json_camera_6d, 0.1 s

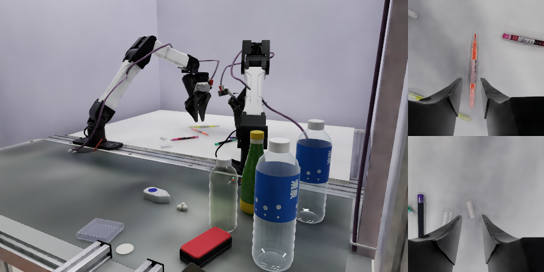R 140 -53 1293, -57 78 25, 8 -25 97, 32. L -17 -78 1310, 37 87 -32, -81 13 -57, 30. Camera 325, 0 -97 -26
{"right": {"position": [0.140, -0.053, 1.293], "rotation": [-0.819, -0.569, -0.076, 0.082, -0.247, 0.966], "gripper": 0.032}, "left": {"position": [-0.017, -0.078, 1.310], "rotation": [0.457, -0.473, -0.753, -0.808, 0.133, -0.574], "gripper": 0.030}}

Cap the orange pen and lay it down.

{"right": {"position": [0.140, -0.053, 1.293], "rotation": [-0.819, -0.569, -0.076, 0.082, -0.247, 0.966], "gripper": 0.032}, "left": {"position": [-0.018, -0.057, 1.300], "rotation": [0.389, -0.528, -0.755, -0.844, 0.123, -0.521], "gripper": 0.030}}
